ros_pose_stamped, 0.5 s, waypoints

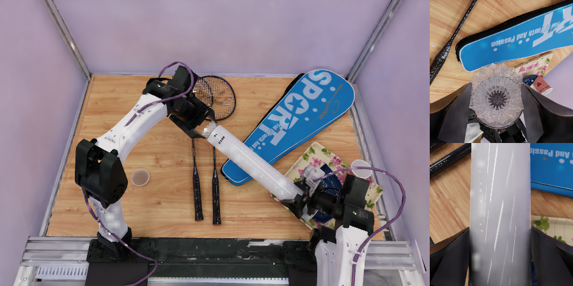R 154 -218 133, 55 74 -40, 80 -60 0, 64. L 353 43 197, 28 -35 -89, 64 -63 45, 54. Camera -162 14 982, 50 0 -86, 1 -100 1
right_pose: {position: {x: 0.1542, y: -0.2182, z: 0.1325}, orientation: {x: -0.748, y: -0.374, z: -0.490, w: 0.248}}
right_gripper: {position: 0.0640}
left_pose: {position: {x: 0.3531, y: 0.0429, z: 0.1966}, orientation: {x: 0.900, y: 0.370, z: 0.067, w: 0.220}}
left_gripper: {position: 0.0545}

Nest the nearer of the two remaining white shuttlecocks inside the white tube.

right_pose: {position: {x: 0.1534, y: -0.2179, z: 0.1324}, orientation: {x: -0.749, y: -0.372, z: -0.488, w: 0.248}}
right_gripper: {position: 0.0432}
left_pose: {position: {x: 0.3471, y: 0.0389, z: 0.2006}, orientation: {x: 0.898, y: 0.369, z: 0.077, w: 0.227}}
left_gripper: {position: 0.0738}
